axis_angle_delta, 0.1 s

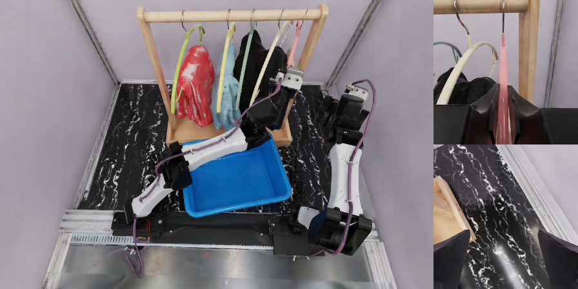R 323 -419 271, 77 -39 -50, -46 -89 0, 88. L 375 -212 463, 86 -28 43, -29 -96 -4, 11. Camera -194 -18 972, 50 3 -87, 3 -100 -1

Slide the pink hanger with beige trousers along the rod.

right position: 0.0 0.0 0.0
left position: -0.4 0.3 1.2; rotation: -0.80 -0.46 -0.40 2.6; gripper: 0.0
